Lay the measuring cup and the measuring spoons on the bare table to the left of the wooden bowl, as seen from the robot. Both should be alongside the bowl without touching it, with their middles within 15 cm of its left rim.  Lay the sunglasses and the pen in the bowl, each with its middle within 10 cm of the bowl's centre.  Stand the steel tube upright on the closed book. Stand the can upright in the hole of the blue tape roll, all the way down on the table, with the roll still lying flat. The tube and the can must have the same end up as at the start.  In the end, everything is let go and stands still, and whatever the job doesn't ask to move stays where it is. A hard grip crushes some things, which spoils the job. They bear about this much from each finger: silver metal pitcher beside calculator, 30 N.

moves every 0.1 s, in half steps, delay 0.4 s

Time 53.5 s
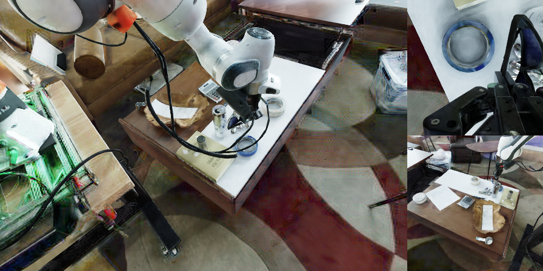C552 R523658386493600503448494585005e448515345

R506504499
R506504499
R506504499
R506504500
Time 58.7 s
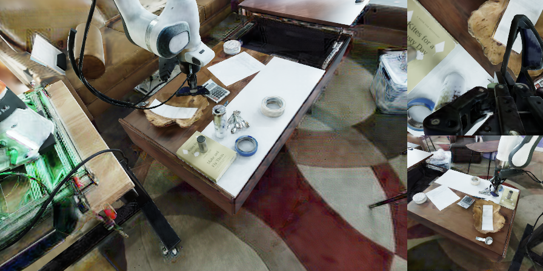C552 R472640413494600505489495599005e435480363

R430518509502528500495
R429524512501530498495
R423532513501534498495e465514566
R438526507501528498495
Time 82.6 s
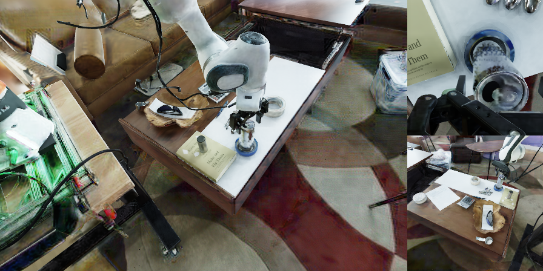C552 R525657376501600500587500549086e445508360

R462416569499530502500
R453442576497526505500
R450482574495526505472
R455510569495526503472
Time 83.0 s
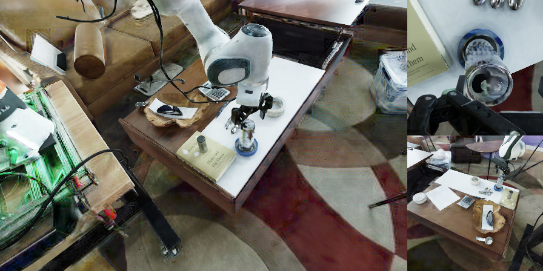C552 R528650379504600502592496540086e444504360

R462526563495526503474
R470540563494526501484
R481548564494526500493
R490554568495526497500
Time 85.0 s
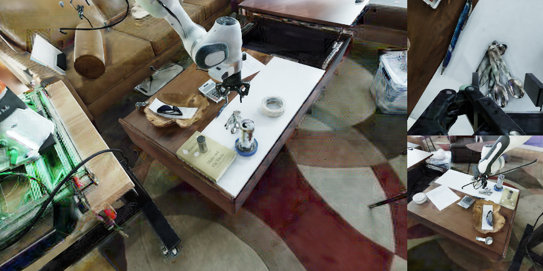C552 R515665422506600501599494488058e434520385

R505512505
R505506505
R505502505
R505500505
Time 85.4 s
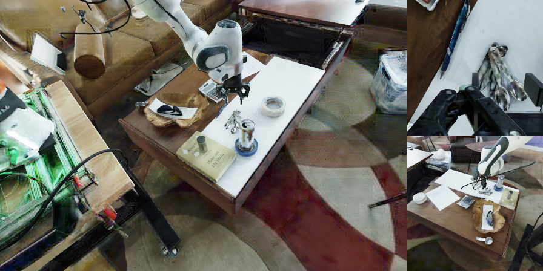C552 R515668423506600501599495485058e434524385

R505500505
R503500503
hold
hold
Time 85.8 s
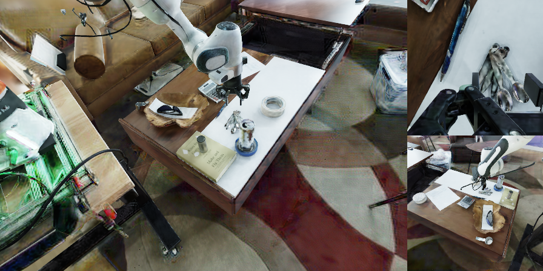C552 R515669423506600501598494484058e433525385

hold
hold
hold
hold
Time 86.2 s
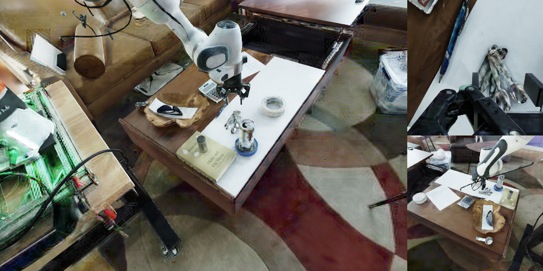C552 R516669424506600500599494484058e432526386

hold
hold
R502518501
R504538501
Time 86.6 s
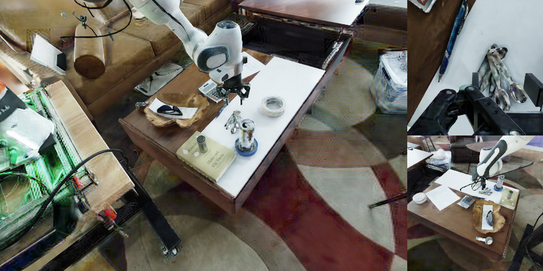C552 R516669423506600499599494484058e432527386

R507558502500502502500
R511570501
R513576503
R517576504501502498500
R517566504
R517554504
R517538504
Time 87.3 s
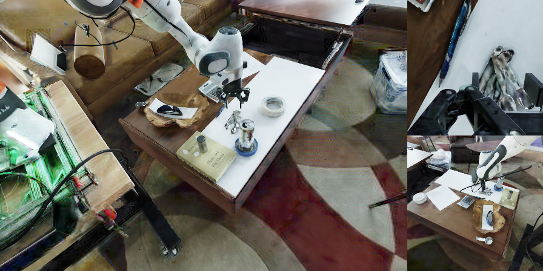C552 R515674423504600499599495484058e432533385

R519526503
R516518500
R509518496
R504518491
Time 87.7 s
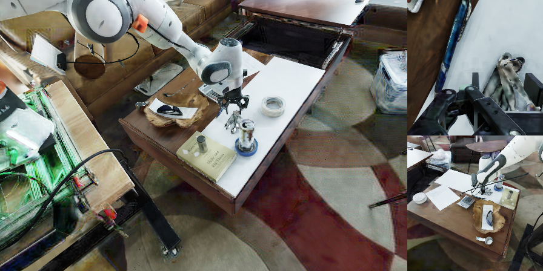C552 R515685423504600499598496482058e430547381

R500518492
R497514495498500500489
R492514494499500502489
R485518491497500503480
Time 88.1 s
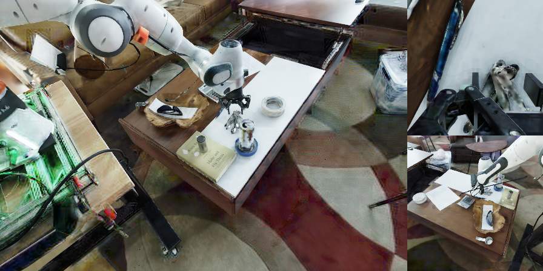C552 R518686424506600500598494482058e429551378

R480524486497498505489
R476528485497498505460
R474530486497498505463
R474532486497498505464
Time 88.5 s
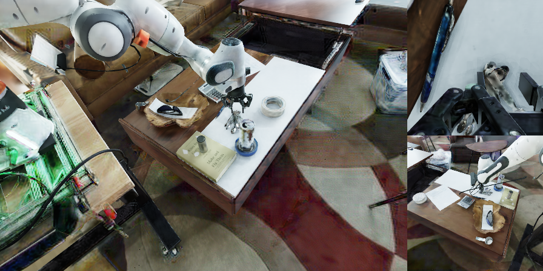C552 R520684425508600500598493482046e430552377

R474530486497498505472
R476530485497500505482
R478528485497500503491
R478526485
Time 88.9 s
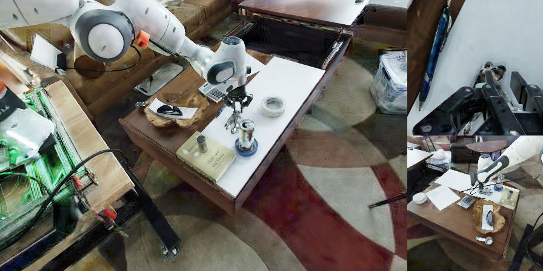C552 R521683425507600500598493482027e430552376

R478526487
R481522488
R481522488
R481522488
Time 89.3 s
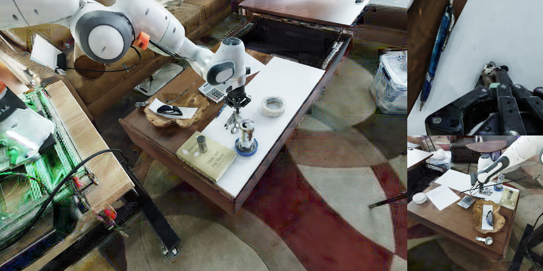C552 R520684425507600500598493483000e430552376

R481522490
R481522490
R481506488
R481490488
R481454490
R483418490
R484384492
R491352498
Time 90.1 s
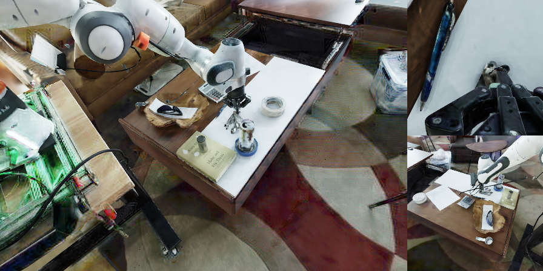C552 R520684425507600500598493482000e430552376

R509352510
R533352525505498495500
R557352539508498490500
R576352549511498485500
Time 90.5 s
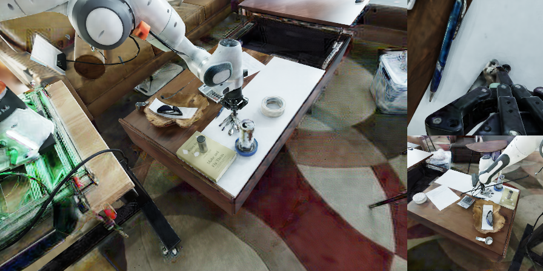C552 R515684421504600498598495482000e433544378

R585354553510498483500
R588356556512498483500
R586360555510498483500
R581370552511498485500
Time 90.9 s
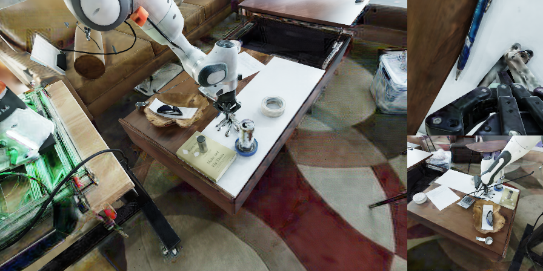C552 R506684417498600494598501482000e434536380

R576384547509498485500
R568400543509498487500
R561418538508500490500
R547438530506500492500
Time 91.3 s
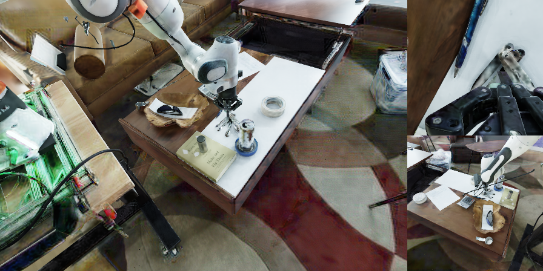C552 R508679418500600495598499482000e435532381

R530464519503502495500
R512488507
R502504501
R498510499
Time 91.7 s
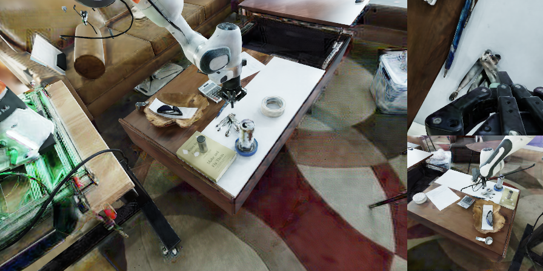C552 R515669422504600498598496483000e436525381

R500508498
R502506500
R502506501
R502506501
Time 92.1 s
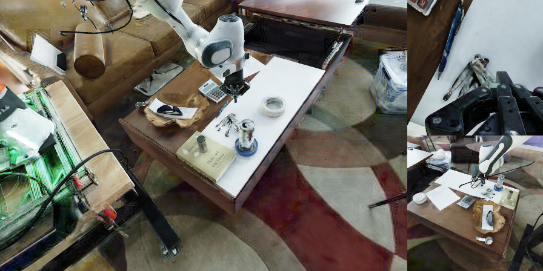C552 R517665424506600499598494483000e436523381

R505504503
R505504503
R507502502
R507502502
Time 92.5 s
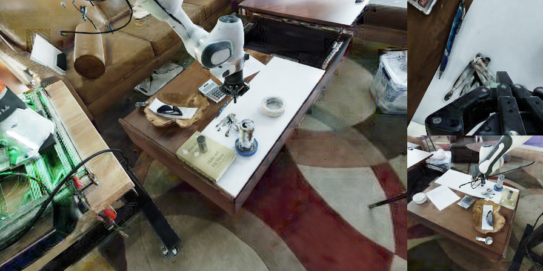C552 R517665423505600499598495482000e436523381

R507502502
R505500503
hold
hold
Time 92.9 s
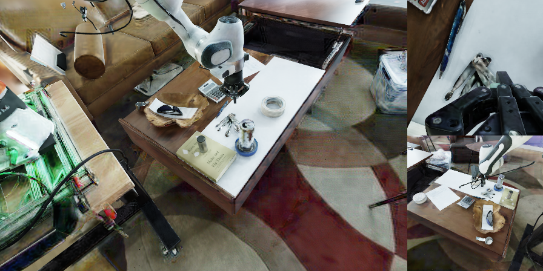C552 R517666423505600499598495483000e436523382

hold
hold
hold
R490514494500500502540
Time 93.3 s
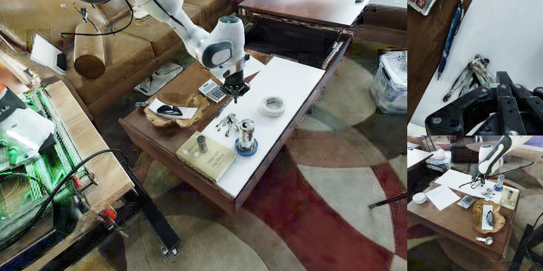C552 R518666424506600499598494483000e436524382

R483526490501502504540
R476542485501502506540
R473552482503502505540
R475558483504502507540
R481556490505502505540
